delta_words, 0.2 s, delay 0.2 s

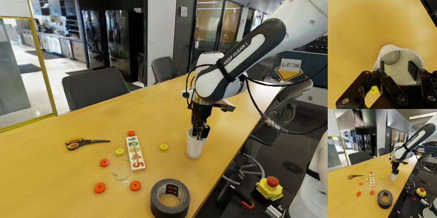R 161 426 607, 0 100 0, 17 0 -99, 52. Camera 516, 2 44 90, 100 -5 0

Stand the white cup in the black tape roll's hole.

R left 3 down 13 away 2 tipaway 0 open 1
